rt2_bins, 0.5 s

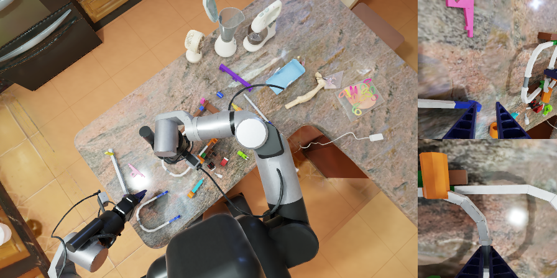R 348 -12 54, -20 -1 -98, -43 90 8, 8. L 273 177 88, 35 -53 -78, 41 -66 63, 22. Camera 223 -84 960, 15 -7 -99, -43 -90 0

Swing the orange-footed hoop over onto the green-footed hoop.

0 128 128 129 128 128 128 255 119 143 121 121 183 178 200
